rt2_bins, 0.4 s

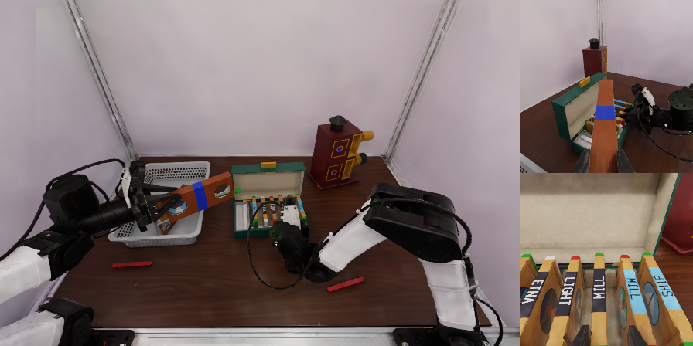R 326 -74 62, 97 3 -25, 3 -100 1, 28. L 237 210 255, 51 -86 -5, -86 -51 0, 21. Camera -176 10 659, 77 0 -63, 0 -100 0

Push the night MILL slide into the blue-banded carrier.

0 128 128 128 128 128 127 183 128 128 128 128 128 128 255
